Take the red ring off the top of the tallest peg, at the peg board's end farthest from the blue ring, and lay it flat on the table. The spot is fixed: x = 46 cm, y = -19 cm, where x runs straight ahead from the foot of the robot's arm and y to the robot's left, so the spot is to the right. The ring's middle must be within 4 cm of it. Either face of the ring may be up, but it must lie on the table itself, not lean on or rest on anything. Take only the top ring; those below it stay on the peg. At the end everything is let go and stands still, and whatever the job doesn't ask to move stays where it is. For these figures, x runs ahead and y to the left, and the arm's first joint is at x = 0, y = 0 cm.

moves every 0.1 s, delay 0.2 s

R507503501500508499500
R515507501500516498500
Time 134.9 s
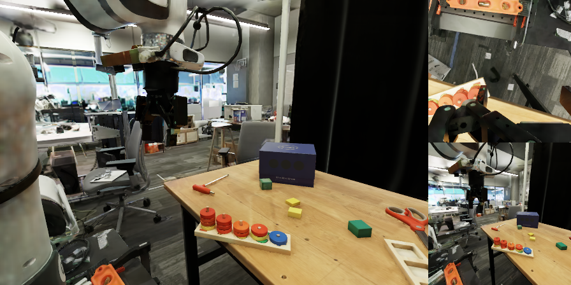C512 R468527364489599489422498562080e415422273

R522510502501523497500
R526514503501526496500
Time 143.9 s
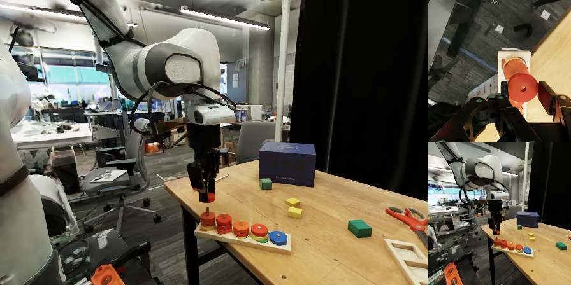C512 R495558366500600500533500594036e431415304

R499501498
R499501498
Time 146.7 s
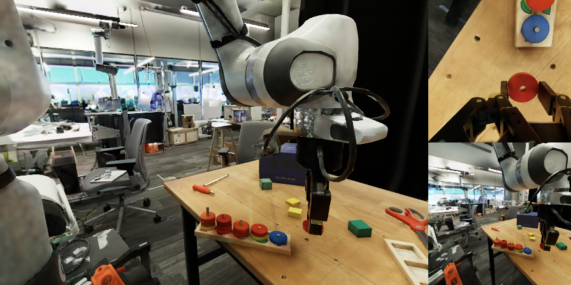C512 R548564340499600501534500594036e466420308

R521530497
R519528497
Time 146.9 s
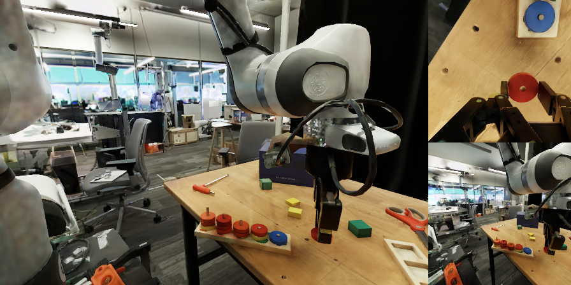C512 R551567340499600501534500594036e470422309

R517525497
R516522497
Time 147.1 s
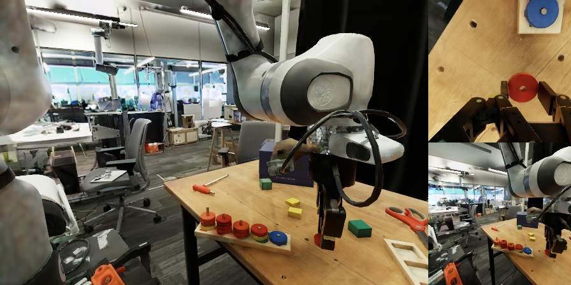C512 R552570339499600501534500594036e473423310

R515521497
R515520497
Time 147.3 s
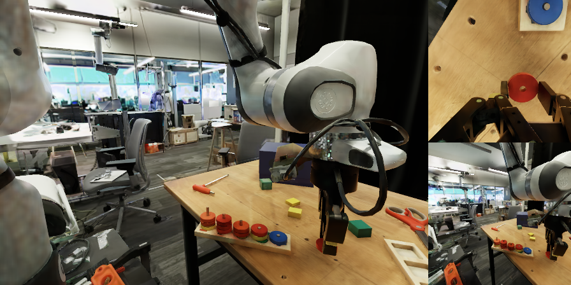C512 R553572339499600500534500594036e475425310

R515520497
R514519497
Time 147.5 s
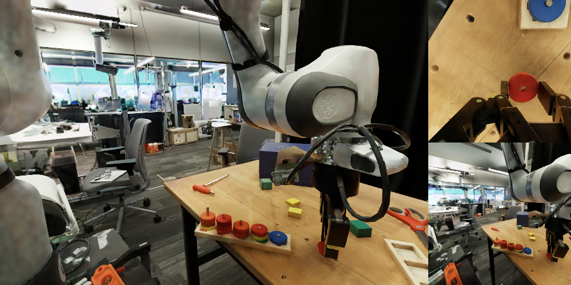C512 R553574339499600500534500594036e477425310

R513516498
R512514498
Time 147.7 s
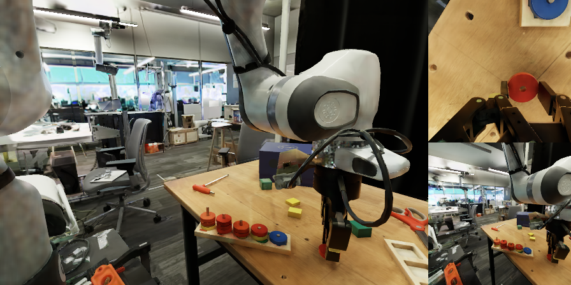C512 R554575339499600500534500594036e478426311

R511512498
R510510498
